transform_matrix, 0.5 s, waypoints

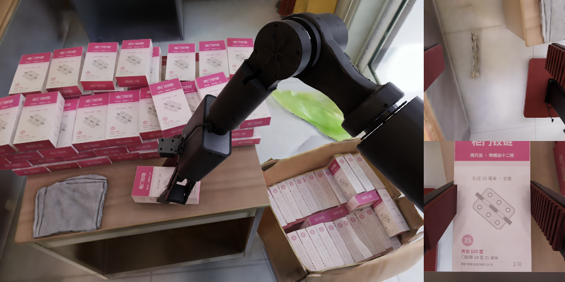R 456 104 551, -2 46 -89, 100 1 -2, 60. L 372 464 682, 1 -1 -100, 0 -100 1, 86. Camera 221 -10 1075, 54 5 -84, 6 -100 -3
right matrix: -0.004 1.000 -0.024 0.456 0.886 0.015 0.463 0.104 0.464 -0.020 -0.886 0.551; gripper: 0.060
left matrix: 1.000 -0.001 0.014 0.372 0.000 -1.000 -0.013 0.464 0.014 0.013 -1.000 0.682; gripper: 0.086

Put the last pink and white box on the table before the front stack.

right matrix: -0.016 1.000 -0.015 0.456 0.894 0.021 0.448 0.110 0.448 -0.006 -0.894 0.548; gripper: 0.055
left matrix: 1.000 -0.001 0.014 0.372 -0.001 -1.000 -0.012 0.464 0.015 0.012 -1.000 0.682
